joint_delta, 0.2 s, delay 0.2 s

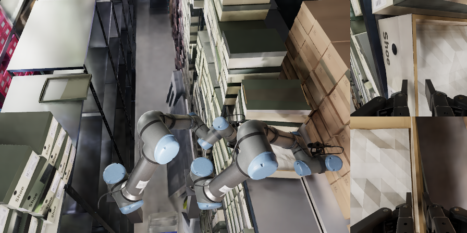R joints -175 -112 -104 -47 119 -76, 50 -834 106, 48 -6 -87, -13 -99 0, 16. L joints -151 -121 -101 -19 70 -59, 150 -508 98, -8 -56 -82, -11 -81 57, 25. Camera -521 -47 1449, 57 -4 -82, -8 -100 0

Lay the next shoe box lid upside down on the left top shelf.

R492517513467501491524 L506527490482496505563
